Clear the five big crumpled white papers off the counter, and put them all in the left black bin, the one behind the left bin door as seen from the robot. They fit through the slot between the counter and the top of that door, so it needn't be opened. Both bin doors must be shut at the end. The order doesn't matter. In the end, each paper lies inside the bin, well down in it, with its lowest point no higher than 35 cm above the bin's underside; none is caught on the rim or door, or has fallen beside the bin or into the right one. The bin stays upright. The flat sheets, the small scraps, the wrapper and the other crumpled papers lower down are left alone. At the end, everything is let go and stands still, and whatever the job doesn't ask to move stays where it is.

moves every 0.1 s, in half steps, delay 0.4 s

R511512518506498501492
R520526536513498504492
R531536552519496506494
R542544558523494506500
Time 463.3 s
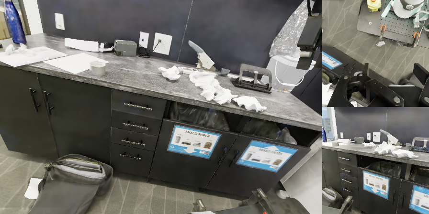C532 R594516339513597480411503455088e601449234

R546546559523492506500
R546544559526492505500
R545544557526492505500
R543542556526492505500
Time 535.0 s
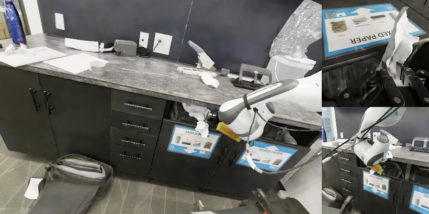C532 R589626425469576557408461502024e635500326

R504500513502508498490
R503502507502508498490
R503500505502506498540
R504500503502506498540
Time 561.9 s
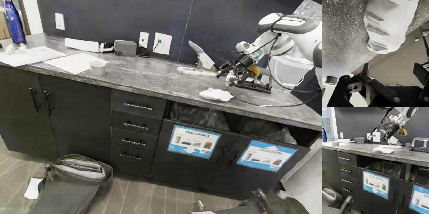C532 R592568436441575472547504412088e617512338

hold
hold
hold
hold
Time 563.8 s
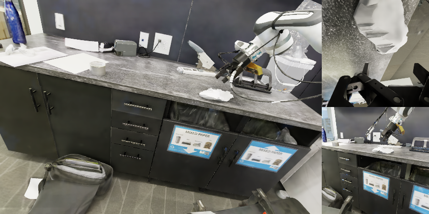C532 R589568442443581486496480402088e623498332

R513504482484552477500
R511504482486552477500
R511504484486554477500
R509504483488554477500
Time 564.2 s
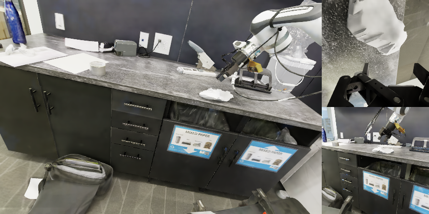C532 R588569442448585491473474407088e623492329

R509502483488554477500
R511502482490554478500
R511502482492556478500
R514502480491556480500
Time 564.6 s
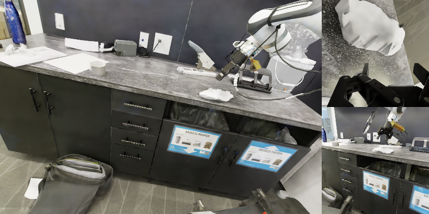C532 R588569443455589498445470422088e620485326

R514502478491556480500
R514502478493556481500
R514502480495556481500
R514502478495556481500
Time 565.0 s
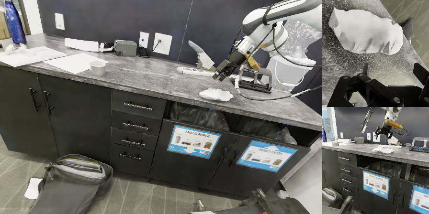C532 R587569443462592503427472438088e617480324

R516502477498556479500
R518502477498556479500e449450466
R519502475500556480500
R519500475500556480500
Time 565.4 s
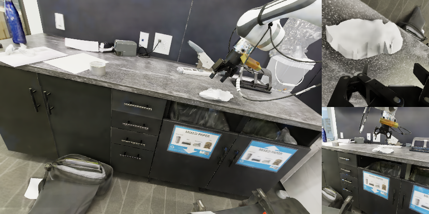C532 R586570443470595508411475461088e612475322

R519500475501556482500
R521500473501556482500
R521500473503556482500
R521502473505556485500
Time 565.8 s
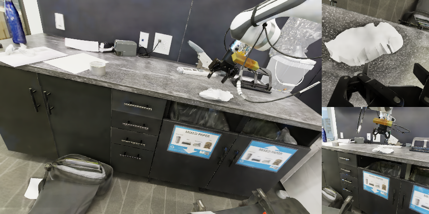C532 R585570442479597513403481488088e607471320

R519502473505556485500
R517502473506556487500
R517500473506556487500
R517500471508556487500
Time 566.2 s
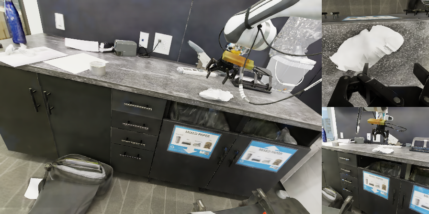C532 R585571441490598517402487515088e601468318

R517500471510554488500
R517500471510554488500
R517500471512554490500
R516500470512554490500
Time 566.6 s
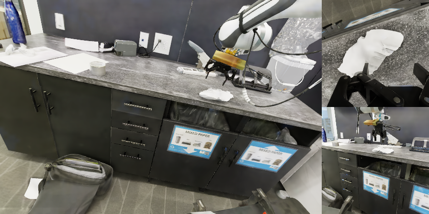C532 R585572440502598521411492545088e596466317

R516502470512554492500
R516502470514554492500
R516502470514554492500
R516502470514554492500
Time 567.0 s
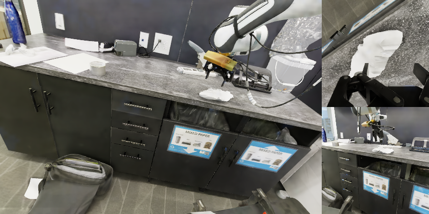C532 R584572439513596523426494567088e591465316

R515500472509538494500
R517498475505522495500
R521498475501510496500
R523498476501506496500
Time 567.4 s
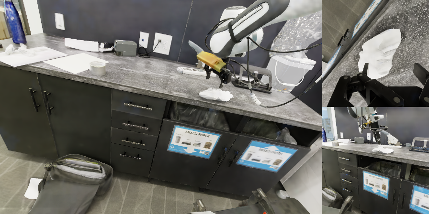C532 R584573438521595524444491583088e588464315

R520498477
R518498477
R512496480
R507496485
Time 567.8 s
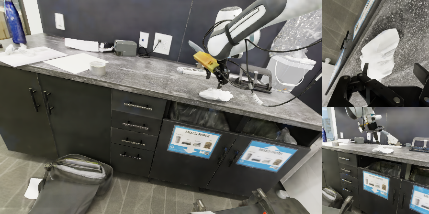C532 R584573437525593525454489588088e586464314

R502496490
R500500498
hold
R499502506
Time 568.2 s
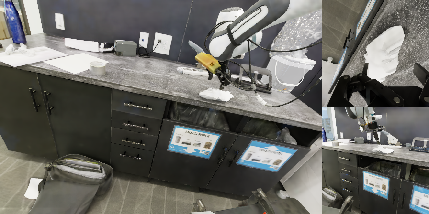C532 R586573435527593524456490589088e586463313

R499502506
R499502506
R499502506
R499504506
